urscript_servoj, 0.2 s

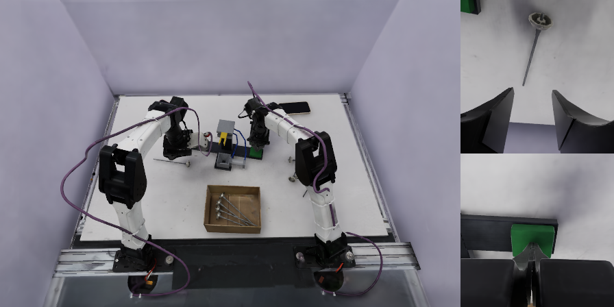R joints 26 131 111 -57 8 35, 425 -105 42, 26 -3 -97, -17 -99 -2, 0. L joints -16 112 95 -69 3 73, 372 226 103, 6 -6 -100, -100 -1 -6, 49. Camera -158 15 926, 53 -1 -85, -2 -100 0
servoj([0.4469, 2.2795, 1.9311, -1.0031, 0.1442, 0.6042]) # right
rq_move(255) # right
servoj([-0.2878, 1.9500, 1.6599, -1.2085, 0.0514, 1.2800]) # left
rq_move(124) # left

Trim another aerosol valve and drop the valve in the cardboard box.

servoj([0.4472, 2.2976, 1.9191, -0.9835, 0.1457, 0.6053]) # right
servoj([-0.2834, 2.0100, 1.6648, -1.2213, 0.0822, 1.4291]) # left
rq_move(121) # left
